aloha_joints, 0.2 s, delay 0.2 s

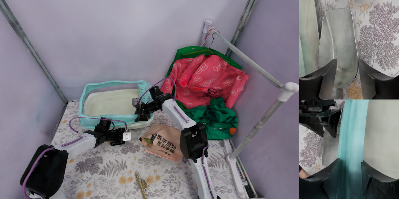R joints 21 134 125 -53 -61 -68, 447 12 171, -10 90 -43, 97 18 15, 33. L joints -21 105 60 -10 33 66, 381 96 55, 27 -67 -69, -93 0 -36, 38. Camera -54 -48 873, 67 -3 -74, -5 -100 -1
[-0.366, 1.834, 1.050, -0.168, 0.579, 1.143, 0.44, 0.361, 2.347, 2.188, -0.926, -1.060, -1.185, 0.38]

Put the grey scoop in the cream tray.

[-0.369, 1.866, 1.017, -0.155, 0.548, 1.128, 0.00, 0.361, 2.347, 2.188, -0.926, -1.060, -1.185, 0.00]
